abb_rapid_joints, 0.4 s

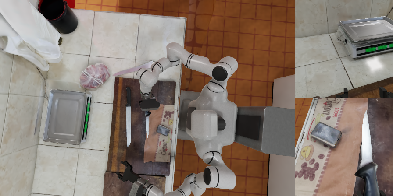R joints 52 99 -96 -88 -110 -102 132, 315 -45 123, -6 39 -92, 98 18 2, 33. L joints -8 -108 53 114 126 86 -154, 430 318 185, 78 -23 -58, -28 -96 0, 62. Camera 316 -35 1230, 0 -6 -100, -100 -9 1
T_ROB_R: MoveAbsJ [52.3,99.0,-95.7,-87.7,-109.6,-101.7,132.5], vmax, fine, tool0;
T_ROB_R: g_MoveTo 33.4;
T_ROB_L: MoveAbsJ [-7.6,-108.0,52.6,114.3,125.6,85.7,-154.0], vmax, fine, tool0;
T_ROB_L: g_MoveTo 62.0;

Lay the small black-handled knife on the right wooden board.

T_ROB_R: MoveAbsJ [58.0,96.6,-93.8,-71.5,-110.3,-97.4,123.3], vmax, fine, tool0;
T_ROB_R: g_MoveTo 0.0;
